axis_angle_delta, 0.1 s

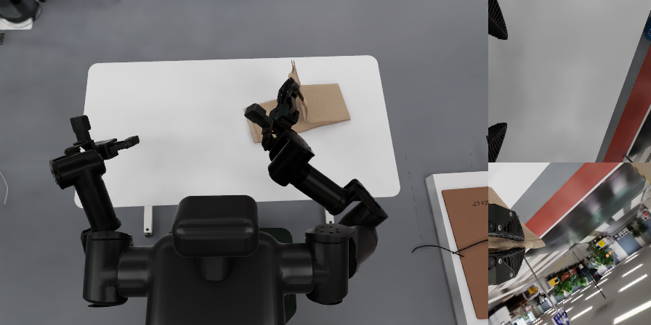R 587 -217 262, 97 -22 -14, -2 -59 81, 9. L 468 337 93, 61 -38 -70, -6 -90 43, 94. Camera -22 -47 1281, 31 -2 -95, -2 -100 1

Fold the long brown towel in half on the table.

right position: -0.2 2.1 -2.3; rotation: -0.93 -0.12 0.34 1.6; gripper: 0.0
